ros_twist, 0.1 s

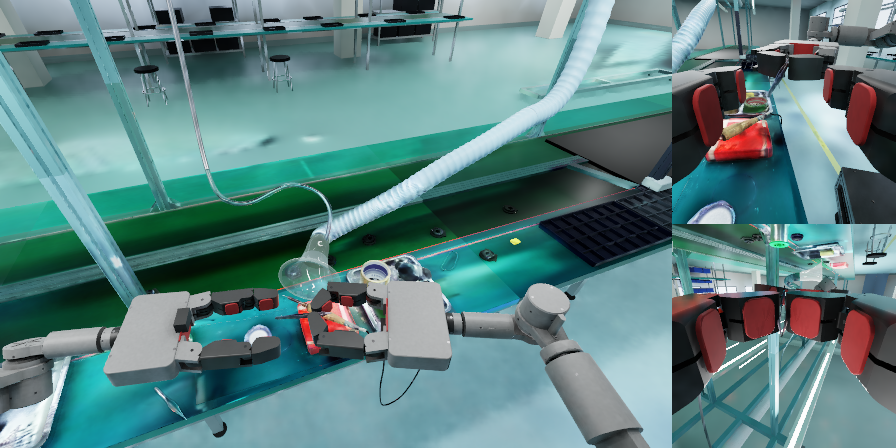R 536 68 206, 11 99 -7, -99 11 0, 1. L 524 137 204, 17 -98 -8, -99 -17 0, 106. Base. Camera 134 -1 789, 77 0 -63, 0 -100 -1

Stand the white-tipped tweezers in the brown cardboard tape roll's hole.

right_twist: {linear: {x: 0.074, y: -0.200, z: 0.021}, angular: {x: -0.49, y: 0.32, z: -0.59}}
right_gripper: {position: 0.000}
left_twist: {linear: {x: -0.011, y: 0.145, z: -0.010}, angular: {x: 0.00, y: 0.00, z: 0.00}}
left_gripper: {position: 0.106}
cmd_vel: {linear: {x: 0.000, y: 0.000}, angular: {z: 0.00}}
